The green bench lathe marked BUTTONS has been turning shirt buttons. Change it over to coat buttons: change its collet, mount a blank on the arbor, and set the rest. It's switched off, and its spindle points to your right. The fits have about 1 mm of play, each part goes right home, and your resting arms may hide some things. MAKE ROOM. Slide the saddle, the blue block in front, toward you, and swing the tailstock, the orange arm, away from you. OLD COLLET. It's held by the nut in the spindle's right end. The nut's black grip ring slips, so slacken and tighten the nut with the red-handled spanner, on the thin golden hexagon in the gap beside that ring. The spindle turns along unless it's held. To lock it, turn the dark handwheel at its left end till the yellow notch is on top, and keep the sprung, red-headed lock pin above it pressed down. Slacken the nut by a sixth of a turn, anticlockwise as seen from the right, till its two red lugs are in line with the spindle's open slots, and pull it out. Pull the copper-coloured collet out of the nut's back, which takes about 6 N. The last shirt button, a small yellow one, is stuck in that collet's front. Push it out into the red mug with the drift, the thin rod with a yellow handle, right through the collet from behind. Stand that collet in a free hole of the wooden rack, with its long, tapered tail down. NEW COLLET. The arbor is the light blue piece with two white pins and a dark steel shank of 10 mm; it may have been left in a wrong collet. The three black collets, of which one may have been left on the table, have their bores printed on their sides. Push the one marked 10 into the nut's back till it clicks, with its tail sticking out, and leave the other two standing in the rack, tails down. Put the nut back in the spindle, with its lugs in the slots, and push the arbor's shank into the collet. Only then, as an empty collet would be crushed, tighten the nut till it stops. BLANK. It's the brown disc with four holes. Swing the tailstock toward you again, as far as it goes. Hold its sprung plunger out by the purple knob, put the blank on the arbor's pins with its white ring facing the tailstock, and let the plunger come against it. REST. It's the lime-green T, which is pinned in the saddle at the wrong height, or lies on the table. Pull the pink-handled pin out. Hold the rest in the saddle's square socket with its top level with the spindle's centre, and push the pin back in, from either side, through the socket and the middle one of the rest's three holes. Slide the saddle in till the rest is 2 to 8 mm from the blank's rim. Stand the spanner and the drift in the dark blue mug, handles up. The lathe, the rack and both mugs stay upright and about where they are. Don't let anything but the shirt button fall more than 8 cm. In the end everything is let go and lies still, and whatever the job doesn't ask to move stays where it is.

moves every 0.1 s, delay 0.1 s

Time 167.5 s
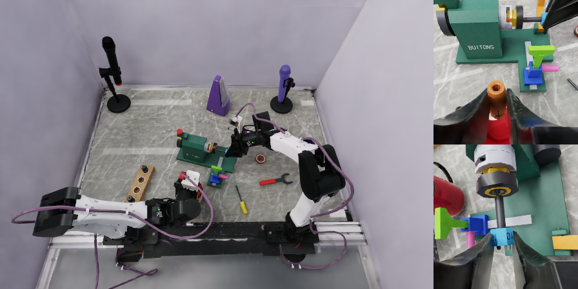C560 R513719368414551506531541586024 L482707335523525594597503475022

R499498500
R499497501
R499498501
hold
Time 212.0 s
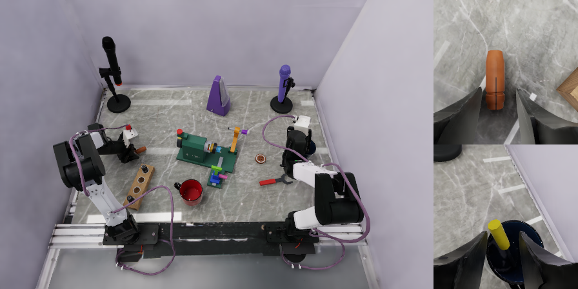C560 R595712385549529582586467460042 L415742379566564538553496415045

R475505481486502509505 L499499503502501502500
R475523487478503513510 L499499503
R473526492475503515507 L499499502
R471527493474503516510 L499499502
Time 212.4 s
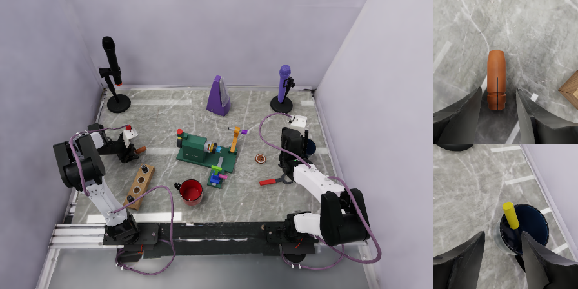C560 R587710380546540580588470464050 L415742379566564539553497415045

R469529491473502517506 L499499501
R467530490473502518510 L499499501
R466529489473501518506
R464528489474501519510
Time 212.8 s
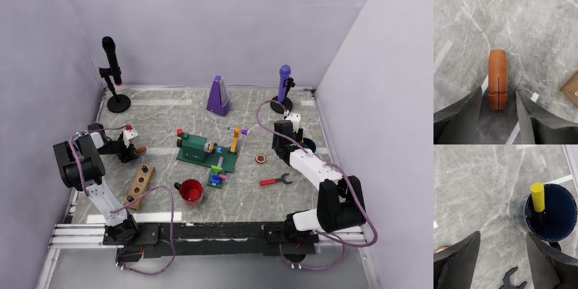C560 R580716380539563567592475469061 L415742380566565539553498415045

R463527489474501519506 L499498501
R463525488474501519509
R462524489474501519505
R464521489475501518506
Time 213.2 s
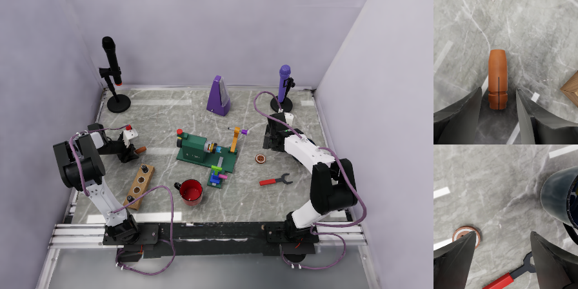C560 R571724379528582550595484473071 L415742380566565539553498415045

R467519489477500516500
R471515489480500514500
R479509490486500510500
R482507491488500508500
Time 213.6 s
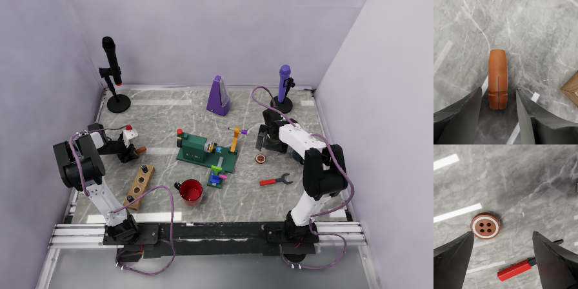C560 R563730378516593532597492475075 L415742380566565539552498415045

R483505493490501507500
R484505496490501507500
R484506497490500506500
R485506496490500506500
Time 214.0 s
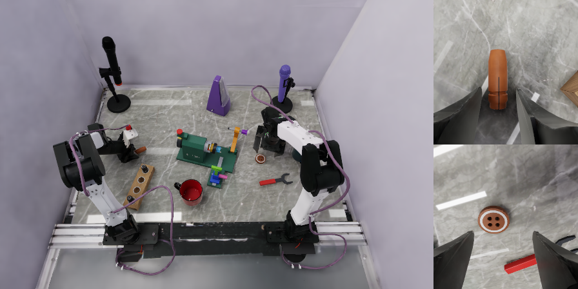C560 R560731376510596525597497475075 L415742380566565539552498415045

R485505496491500506500
R486504496492500505500
R489502496493500504500
R492501497495500502500
